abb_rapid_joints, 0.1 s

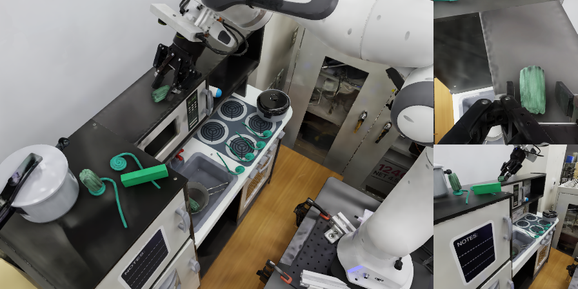R joints -20 5 12 -97 45 105 86, 633 82 389, 19 68 -71, 96 -27 1, 50. Camera 215 506 964, 31 -50 -81, -85 -53 0
MoveAbsJ [-19.9,5.3,12.1,-97.5,44.8,104.7,85.8], vmax, fine, tool0;
g_MoveTo 50.1;

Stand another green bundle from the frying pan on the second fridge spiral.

MoveAbsJ [-19.8,5.6,12.1,-96.9,44.3,104.0,86.0], vmax, fine, tool0;
g_MoveTo 10.0;
